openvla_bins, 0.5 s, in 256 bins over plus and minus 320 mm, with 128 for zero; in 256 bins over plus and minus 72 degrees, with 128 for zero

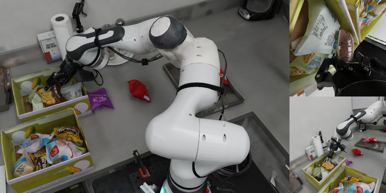R -416 -28 1273, -66 71 24, -26 8 -96, 77. Camera 1103, -1 -65 -76

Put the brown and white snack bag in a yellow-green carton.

136 120 125 128 128 128 224
